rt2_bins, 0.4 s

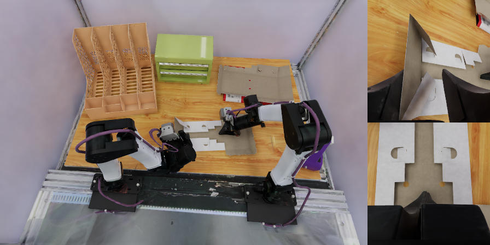R 265 -117 22, -7 84 -54, 99 10 2, 0. L 222 61 51, 96 -1 -27, 11 -89 44, 53. Camera -197 22 895, 50 3 -87, 7 -100 0

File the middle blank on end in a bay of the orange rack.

0 128 128 128 128 128 128 255 129 118 128 174 119 130 162
